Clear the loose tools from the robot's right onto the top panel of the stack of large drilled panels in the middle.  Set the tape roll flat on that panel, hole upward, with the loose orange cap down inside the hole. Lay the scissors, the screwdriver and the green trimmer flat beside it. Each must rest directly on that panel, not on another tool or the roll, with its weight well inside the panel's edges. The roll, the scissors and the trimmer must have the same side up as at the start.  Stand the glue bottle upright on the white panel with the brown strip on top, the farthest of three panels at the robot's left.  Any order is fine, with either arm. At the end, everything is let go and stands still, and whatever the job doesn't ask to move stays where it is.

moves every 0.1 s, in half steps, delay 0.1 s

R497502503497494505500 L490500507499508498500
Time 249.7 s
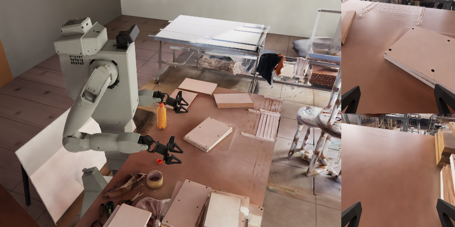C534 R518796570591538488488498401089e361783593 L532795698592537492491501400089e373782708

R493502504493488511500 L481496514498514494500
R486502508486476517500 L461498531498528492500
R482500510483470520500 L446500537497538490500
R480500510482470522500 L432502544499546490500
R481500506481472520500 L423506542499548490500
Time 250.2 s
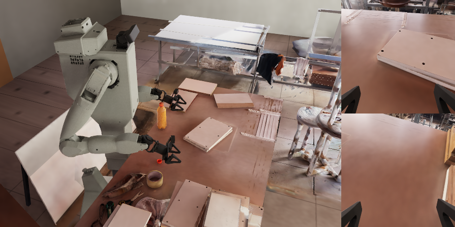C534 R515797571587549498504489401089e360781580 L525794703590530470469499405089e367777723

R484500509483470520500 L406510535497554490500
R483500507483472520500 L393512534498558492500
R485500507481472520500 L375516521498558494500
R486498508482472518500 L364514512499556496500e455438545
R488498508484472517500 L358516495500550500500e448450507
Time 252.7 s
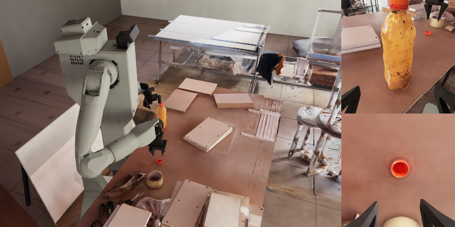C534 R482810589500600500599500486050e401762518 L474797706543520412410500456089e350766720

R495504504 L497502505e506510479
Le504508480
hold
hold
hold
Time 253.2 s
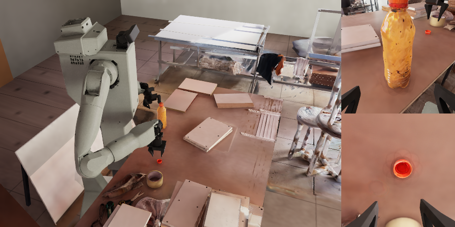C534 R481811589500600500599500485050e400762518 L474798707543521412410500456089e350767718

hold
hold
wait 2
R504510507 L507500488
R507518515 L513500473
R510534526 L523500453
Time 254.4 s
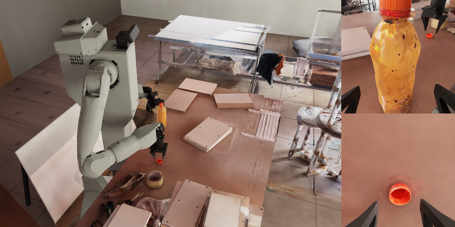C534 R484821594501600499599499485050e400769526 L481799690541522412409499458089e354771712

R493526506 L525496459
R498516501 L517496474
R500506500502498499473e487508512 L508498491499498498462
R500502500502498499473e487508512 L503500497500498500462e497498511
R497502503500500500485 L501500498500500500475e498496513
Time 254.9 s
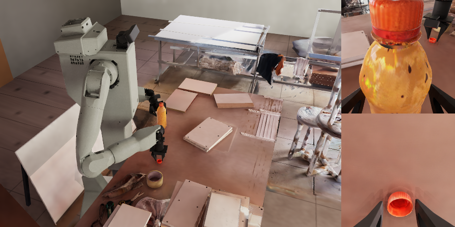C534 R484825595500600500599500485034e397772529 L485798683542521412410500457069e357774708

R498502501500500500494 L499500498500500500490
R498502501500500500494 L499500502500500500490
R499502498500500500494 L499500502500500500491
R499492498500500500504 L498478501
R499482498 L500456500
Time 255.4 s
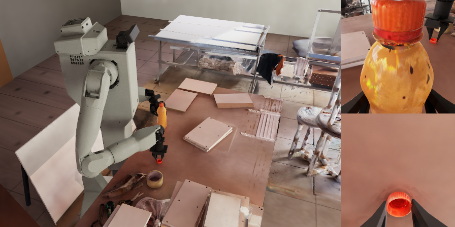C534 R484825595501600500599499485029e397772530 L485798682542522412410499457061e357773709

R499460498 L500436500
R502440499 L502432499
R505440496e514494490 L501454498
R509450495e511498495 L501480498e497498511
R506474498 L499494498e499498511
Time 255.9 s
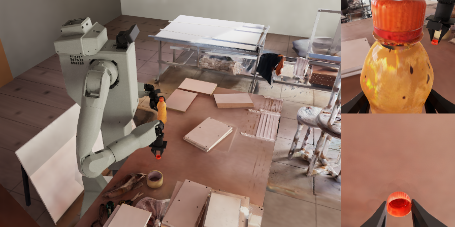C534 R483815594500600500599500485029e399770528 L486788683542522412410499456061e356772710

R499492504 L500494500
L501494498
L501492498
L502494499
L500496500
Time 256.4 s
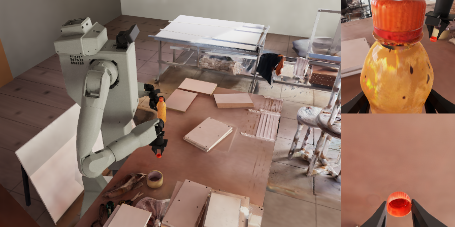C534 R483813595500600500599500485029e399770528 L485788683542522412410499457061e356772712

hold
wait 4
R505492503 L512496507
R511486507500496500500 L524492516
R521480515500492500500 L555486536
R530474516499490498500 L579482553500496500490
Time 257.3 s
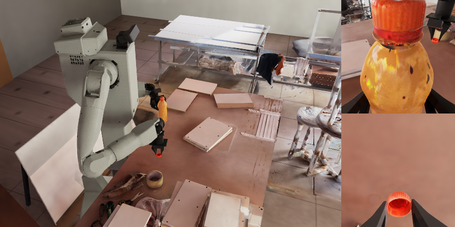C534 R483812596499600500599501487029e402770527 L488787684542521412410499457061e359774713

R536470510499490498500 L604480567501490498490
R541470504499492496500 L614478572499486498490
R543474510499492496500 L622484580500476500490
R537478518498490499500e574474484 L628486585501468498490
R542480521498490499500e578476489 L630492584501462498490
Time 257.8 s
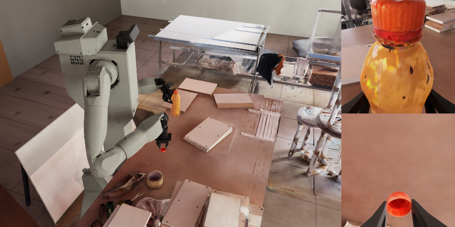C534 R490807602499600501600501497029e419765523 L517782705557522420419499442061e381784720

R554476519499490498500 L629498582500458500490e586528495
R564478526499488498500 L630500584498456501490e586524489
R571482535499488496500 L626500585500456500490
R583490552501484498500 L627500587500454500490
R594494563501482498500 L625496581499454498490
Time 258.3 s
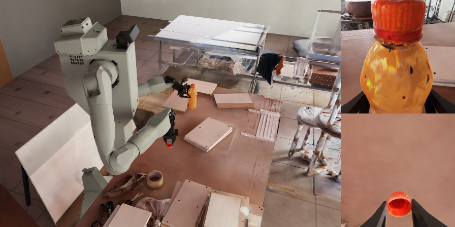C534 R501804608500600499600500507029e435762524 L545783724581523445444500417061e400790718

R599496570501482498500e603502563 L618498573499458498490
R600494574502482499500 L616496574499460498490
R609494570501482498500 L612496573499460498490
R608496574501482498500e601482572 L609494571499460498490
R603496578501482498500e602470567 L606494566499464498490e600492484
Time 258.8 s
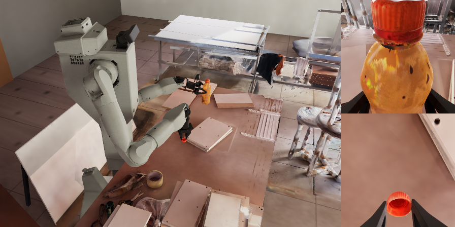C534 R524805623500600500597500522029e457763540 L572784744595522479479500402061e424792711

R604496575500480500500e601464572 L605496562499464498490e601486488
R615490570501482496500 L601496564500466500490
R607486572503482497500 L600492562500466500490
R590494569502482499500e576460573 L598488556499468498490
R583500567500484500500e573454570 L595488557501468498490
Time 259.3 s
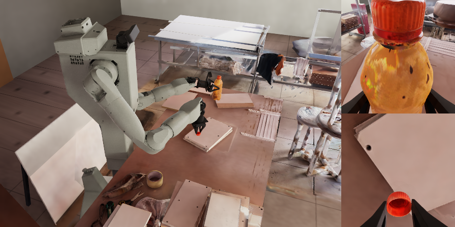C534 R548805640501600500592499538029e477757557 L596785761597523510511500401061e447788707

R579498560498484501500 L589498552501472498490
R592488556501486496500 L584506550499474498490
R580488557501488498500 L570518539500482500490
R566496559502488499500e546458576 L557530529502490499490e556470519
R560506553502488499500e540460571 L537528520e532480522
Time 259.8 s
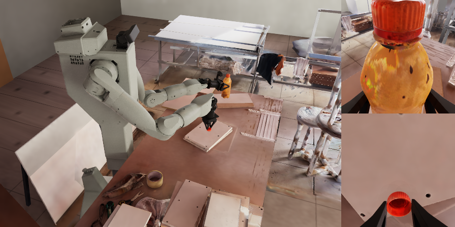C534 R566806653500600500587500549029e490749575 L615789772592522531532499405061e467781705

R558512541500490500500 L521528521
R555520536502494499500 L512516511
R539536532 L511506507
R522540525 L507498504
R512540517500498500500 L503496503
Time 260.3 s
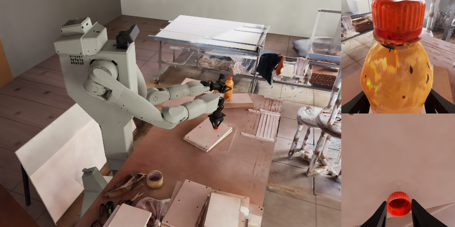C534 R579811661501600500583499555029e496743591 L619795775592522532533499406061e471778708

R505532509
R502524506
R501510504
R502504499 L502496501
hold
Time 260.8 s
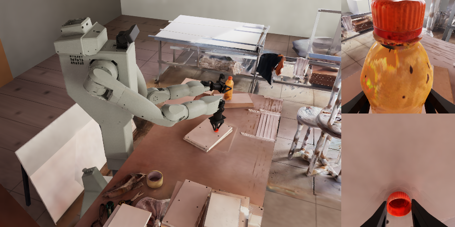C534 R580816663500600500583500556029e496744596 L619795775592522532533499406061e472778708

hold
R502500501500500500515 L501498502500498500530
R502500501500500500515 L501500502500498500530
R501500502500500500510 L502500499500500500522
L499508496
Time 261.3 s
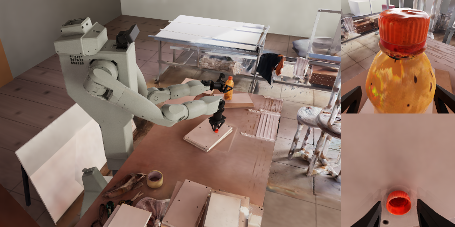C534 R580817663500600500583500556043e496744596 L619792776592520533534499406089e472778708

L497510497
L498508499
L498508499
R500480500 L499504498
R500458500
R494440495 L486498496
R497430484 L474494491
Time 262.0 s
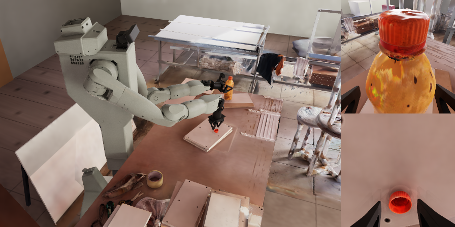C534 R578813664500600500582501557043e496744595 L619793776592521533534500406089e471778708

R485444465 L451490482
R475466451 L433494472
R460486437 L421494467
R450502432e484502398 L419496468
R441510424e480500393 L419492468
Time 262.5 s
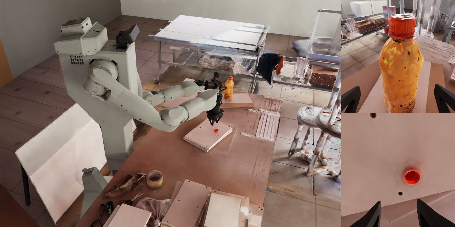C534 R571802655500600501582499557043e495742577 L604789771592520534534500406089e458785703

R445504421 L422488469e417528488
R447494420 L441494476e431522500
R442496419 L457500484
R440498418 L479500500
R435504417e462484401 L494496500
